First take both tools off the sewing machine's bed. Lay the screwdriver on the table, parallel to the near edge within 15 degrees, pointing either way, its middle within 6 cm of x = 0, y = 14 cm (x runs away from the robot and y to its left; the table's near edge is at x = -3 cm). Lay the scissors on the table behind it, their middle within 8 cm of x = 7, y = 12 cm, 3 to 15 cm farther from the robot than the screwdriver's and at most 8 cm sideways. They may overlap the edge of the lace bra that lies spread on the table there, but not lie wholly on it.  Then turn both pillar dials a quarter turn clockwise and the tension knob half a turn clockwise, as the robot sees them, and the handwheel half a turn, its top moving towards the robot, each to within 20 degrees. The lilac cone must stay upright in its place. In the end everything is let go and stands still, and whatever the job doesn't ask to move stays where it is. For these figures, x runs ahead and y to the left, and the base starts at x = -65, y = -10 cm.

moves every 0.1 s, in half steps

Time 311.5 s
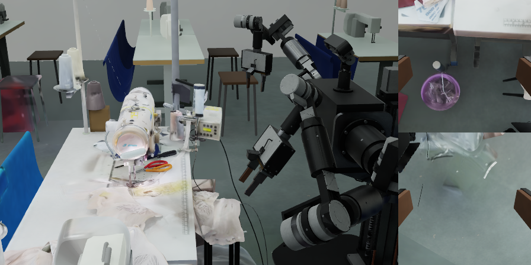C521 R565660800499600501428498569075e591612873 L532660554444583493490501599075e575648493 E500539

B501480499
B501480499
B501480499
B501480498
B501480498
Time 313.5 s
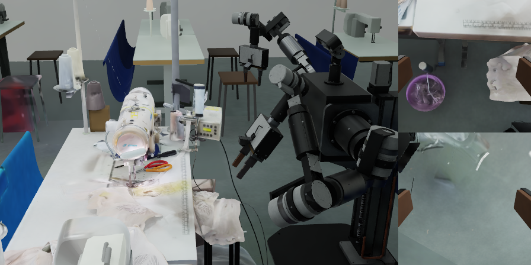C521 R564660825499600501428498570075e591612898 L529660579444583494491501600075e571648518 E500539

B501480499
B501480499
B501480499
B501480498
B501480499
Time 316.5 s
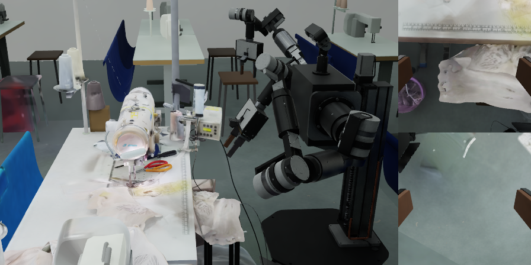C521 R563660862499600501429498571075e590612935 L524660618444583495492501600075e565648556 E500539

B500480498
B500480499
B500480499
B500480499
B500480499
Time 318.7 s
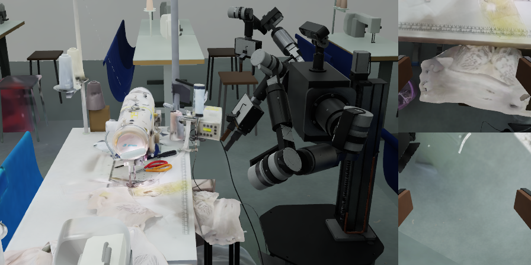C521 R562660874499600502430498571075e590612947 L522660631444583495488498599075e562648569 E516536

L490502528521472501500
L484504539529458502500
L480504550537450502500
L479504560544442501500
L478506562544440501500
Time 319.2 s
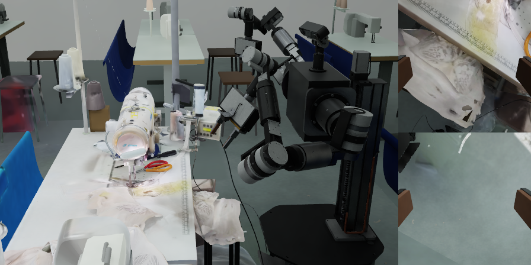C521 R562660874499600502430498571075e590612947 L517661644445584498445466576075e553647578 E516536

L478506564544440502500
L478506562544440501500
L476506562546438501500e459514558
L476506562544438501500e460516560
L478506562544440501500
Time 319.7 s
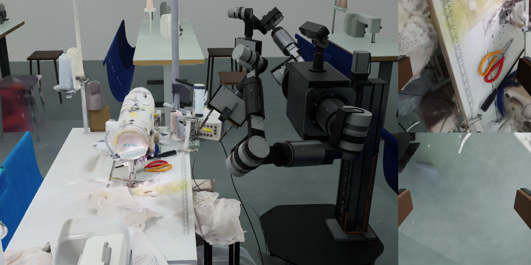C521 R562660874499600502430498571075e590612947 L510662661444583501417444510075e542649594 E516536

L479508560544440501500
L478510562545440499500
L477510560543440498500
L477510560543438498500
L478510562545438499500
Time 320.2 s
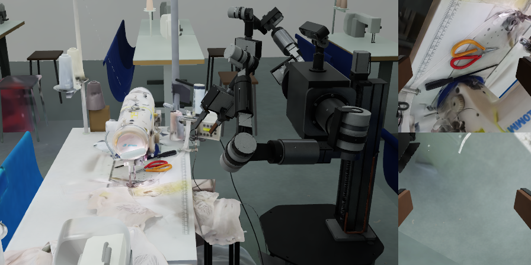C521 R562660874499600502430498571075e590612947 L504664677444583503434457439074e535653610 E516536

L476510562545440499500
L477510560543440498500
L479510560543438498500
L481508555539448499500
L484508545532456498500
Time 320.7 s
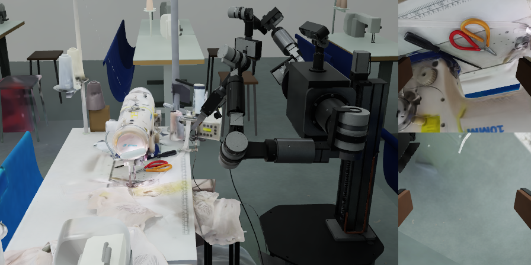C521 R562660874499600502430498571075e590612947 L497666693443582504480491402074e531658626 E516536

L490506530522470497500
L493504519513484498500
L497502508506492500500
hold
hold
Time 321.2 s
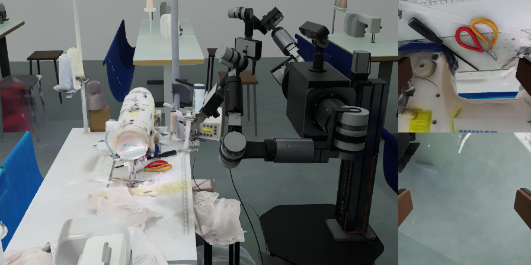C521 R562660874499600502430498571075e590612947 L496667696443582505492500400074e530660631 E516536

hold
L492508506499496496500
L486516510499494489500
L472530520500490481495
L460544531501488473495
L451556538501484466493
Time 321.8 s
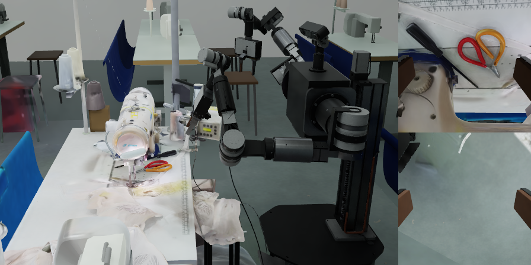C521 R562660874499600502430498571075e590612947 L488675701458591500501501400069e530660638 E516536

L443566544500480462494
L444566546499484468492
L448564546500488475493
L455562544501494485492
L460560541500498494494
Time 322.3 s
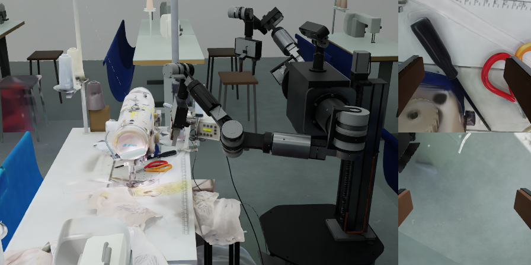C521 R562660874499600502430498571075e590612947 L474693714480598497513500401056e531658655 E516536

L469550534499498496494
L476542528499500497495e505492529
L483528519e503490516
L489516509
L494508506
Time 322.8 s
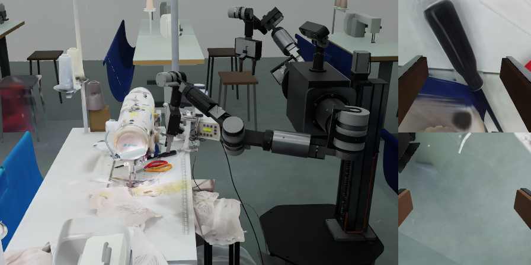C521 R562660874499600502430498571075e590612947 L468702720482598497513500401051e532658662 E516536

hold
hold
hold
L498506499
L496514501499504502500
L496524501
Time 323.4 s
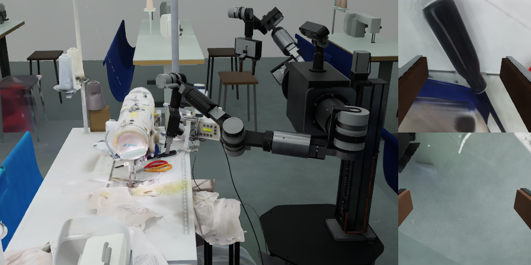C521 R562660874499600502430498571075e590612947 L467704720481598497512499401051e532659662 E516536

L494530500502504501500
L494524500
L498516499
L500508500e499492496
Le499490496
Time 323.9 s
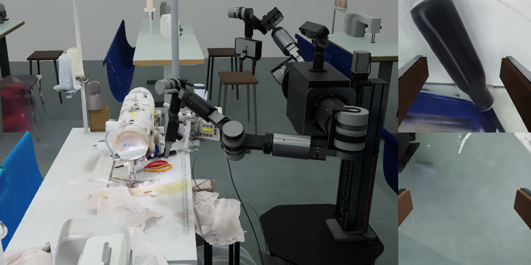C521 R562660874499600502430498571075e590612947 L467708720481598498510500401051e532661661 E516536

hold
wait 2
L500502500
L498504499498498499500
L498504499
L500502500
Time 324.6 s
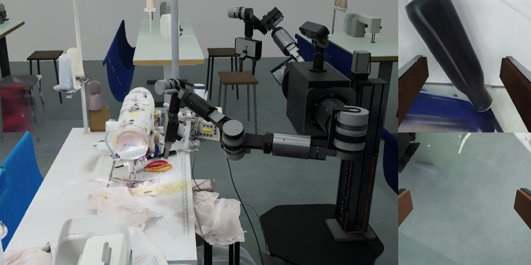C521 R562660874499600502430498571075e590612947 L466709720481598497511499401051e532661661 E516536

L500504500
L500506500
L500506500e498492493
L500500500
L500500500
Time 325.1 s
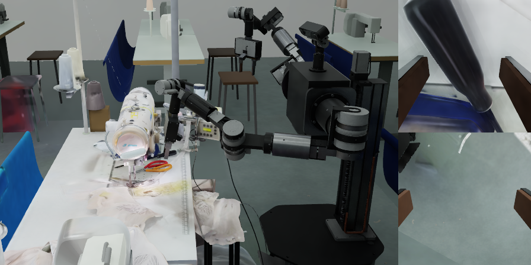C521 R562660874499600502430498571075e590612947 L466709720481598497511499401050e532661661 E516536

hold
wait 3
L500498500500500500460
L500498500500500500460
L500500500500500500481
L500500500500500500486
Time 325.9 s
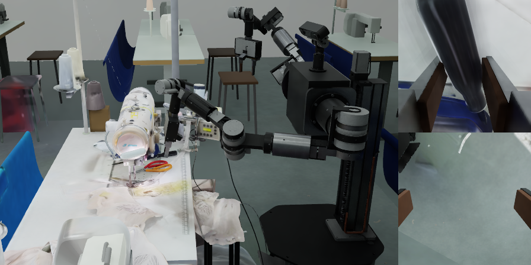C521 R562660874499600502430498571075e590612947 L466709720481598497511499401024e532660661 E516536

L500500500500500500486
L500500500500500500486
hold
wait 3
L501500498500494500490
L502500494500486500490
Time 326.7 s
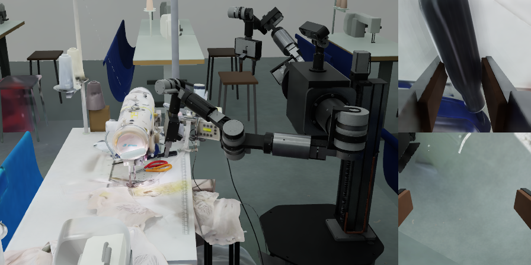C521 R562660874499600502430498571075e590612947 L467709719481598496515499401023e532660661 E516536

L504498489500480500490
L505498485500478500490
L507492479500484500489
L509486474500490500490
L518482460502502501490e493498442
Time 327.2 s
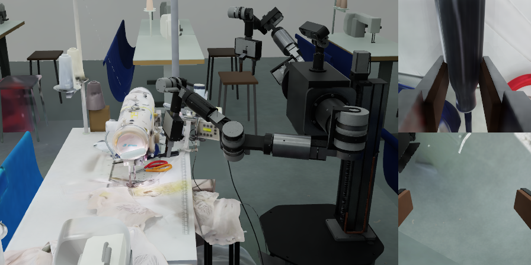C521 R562660874499600502430498571075e590612947 L469706714482598494527500404019e531661655 E516536

L527478448502512501490e492502421
L531482424500520500490
L537484411500526500490
L533488399500534500490
L527494391500542500490
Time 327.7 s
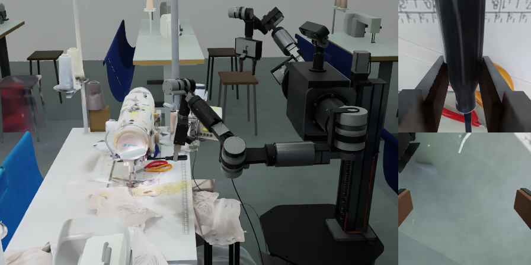C521 R563660874499600502430498571075e591612947 L478701691481598500500500400019e532665628 E516536

L521498383500546500490
L516500379500550500490
L514500378500552500490
L513502376500552500490
L513502376500550500490
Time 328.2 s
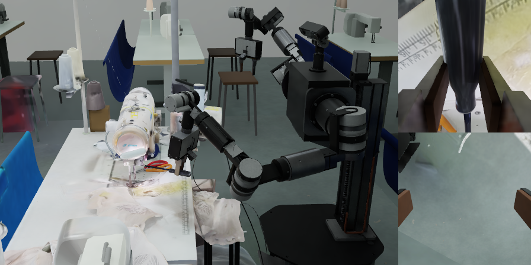C521 R563660874499600502430498571075e591612947 L483701658483598509450500414019e542671598 E516536

L512502373500552500490
L511502377500552500490
L511500377500552500490
L513502376500550500490
L515504376501548498490
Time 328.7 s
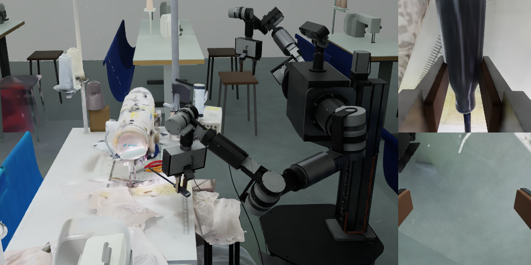C521 R563660874499600502430498571075e591612947 L486702624490598517413499451019e555671577 E516536

L516506374501544498490
L516506379500542500490
L518508381500538500490
L518510386500532500490
L516514398500524500490
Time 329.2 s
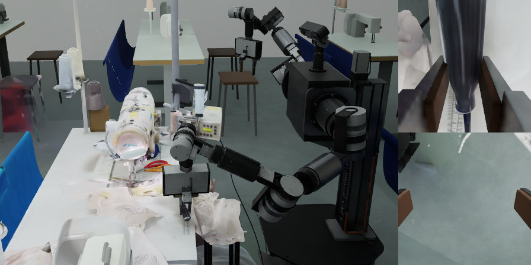C521 R563660874499600502430498571075e591612947 L491704592497598519401500487019e566669567 E516536

L512516411500518500490
L507518437500510500490
L504518457
L503514478498500499522
L503510492498500499522
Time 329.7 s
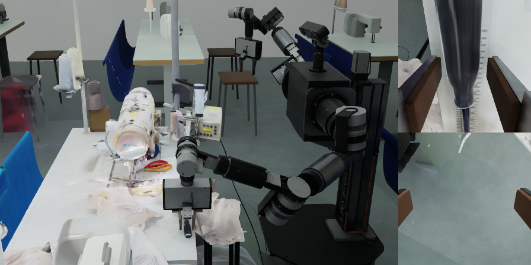C521 R563660874499600502430498571075e591612947 L492708579498598519400499494036e569669564 E516536

L501506498500500500508
hold
hold
hold
L502492501
L502486501
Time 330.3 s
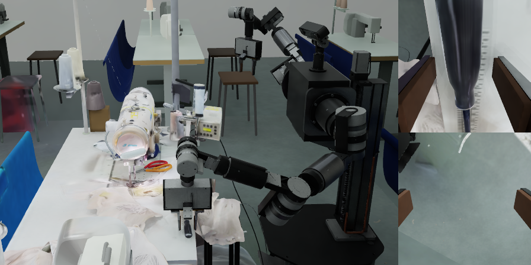C521 R563660874499600502430498571075e591612947 L493708579498598519400499494040e570669564 E516536

L497474514502494501500
L495464526503486503500
L490462554506472506492
L485462580509460510492
L484472602511452510490
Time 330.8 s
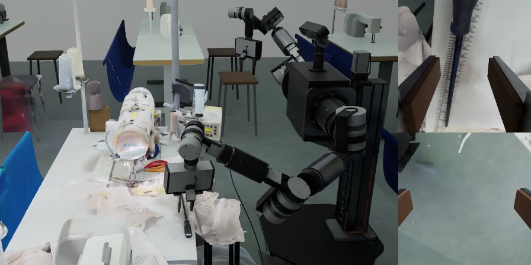C521 R563660874499600502430498571075e591612947 L490698594487596523406495467031e569670564 E516536

L485480617513446513492
L485488622513446513494
L487494623513448511500
L487498624511450512500
L487500624511450512500
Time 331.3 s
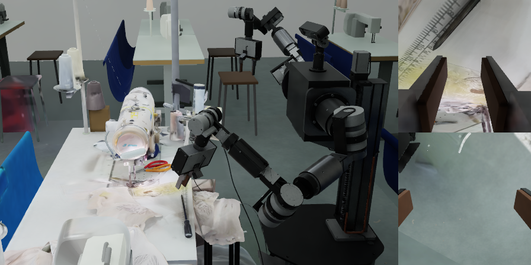C521 R563660874499600502430498571075e591612947 L485695628463591521437492423024e564677570 E516536

L488500625511452510500
L487502624511452510500
L483504621509456510500
L483506617509460510500
L477508610509464510500
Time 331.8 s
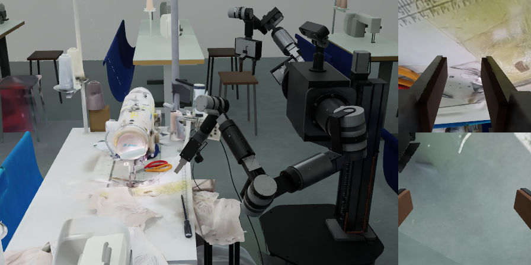C521 R562660874499600502430498571075e591612947 L481696660448585510477497403024e549678589 E516536

L474512605507468509500
L465516587504476506500
L456518572503482503500
L454518548503488503500
L453516530501494503500
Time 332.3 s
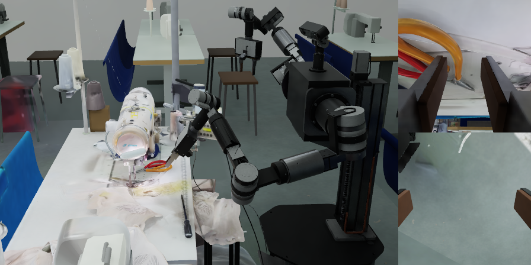C521 R563660874499600502430498571075e591612947 L469701680442582503495500400024e539678608 E516536

L466512514
L479508505
L489504502
hold
hold
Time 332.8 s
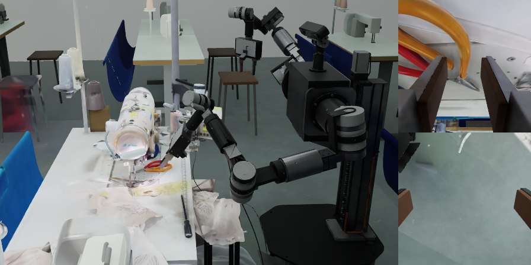C521 R563660875499600502430498571075e591612947 L465702681442582502496500400024e538678611 E516536

hold
L496504501
L489508501501496498500
L484516499501494498500
L481520500
L487518500
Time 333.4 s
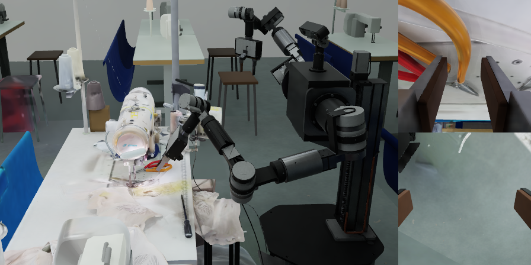C521 R563660875499600502430498571075e591612947 L461706681443582501499500400024e537679612 E516536

L492512499
L496506501
hold
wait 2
L500502500498498499500
L500504500498496499500
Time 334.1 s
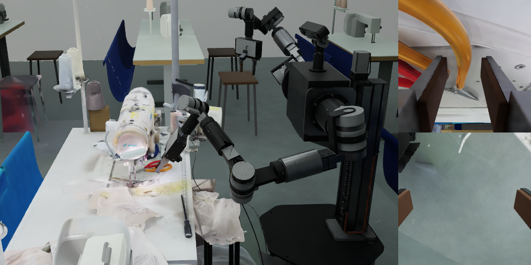C521 R563660875499600502430498571075e591612947 L461707681443582500500500400024e537679613 E516536

L500502500
L500504500
L500506500
L500506500
L500500500
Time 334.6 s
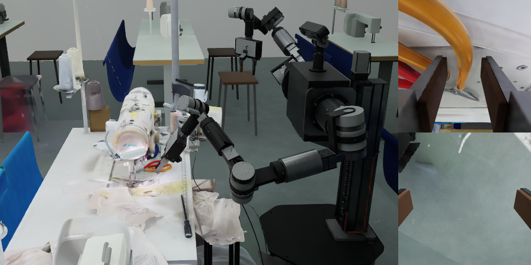C521 R563660875499600502430498571075e591612947 L460707682443582500500500400024e537679613 E516536

hold
hold
hold
L500500500
hold
L500500500500500500477
L500498500500500500477
L500500500500500500493
L500500500500500500493
L500500500500500500493
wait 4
L504494501
